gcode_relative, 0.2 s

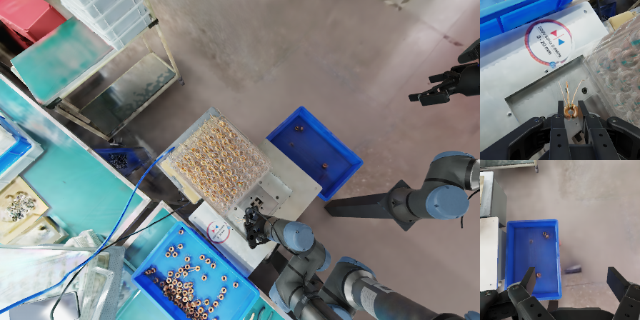R 376 -348 438, 45 -1 -89, 1 -100 2, 88. L 400 291 104, 38 28 -88, 87 -42 24, 20. Camera 449 301 1020, 17 -16 -97, -64 -77 1

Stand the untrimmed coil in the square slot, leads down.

T1 G91 G1 X0.0 Y0.0 Z0.0 A0.0 B0.0 C0.0 S87.6
T2 G91 G1 X1.2 Y-12.9 Z7.3 A-11.1 B1.0 C7.8 S0.1
